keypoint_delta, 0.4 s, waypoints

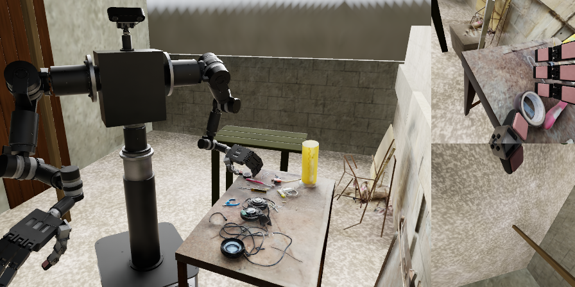R -607 761 866, 46 62 -64, -83 4 -56, 117, tips -37 84 167, 68 210 227, 66 239 203, 64 257 170. L 198 884 1877, 3 75 -66, -100 6 2, 65, tips -23 -98 158, -16 -163 174, -24 -188 152, -23 -205 123. Base. Camera 906, 0 34 94, 100 0 0

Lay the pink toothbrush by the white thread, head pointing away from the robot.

R500500500t500500500i500500500m499500500r499500500 L498499500495499501504499501i503495504m502498501r502498502 B500500500
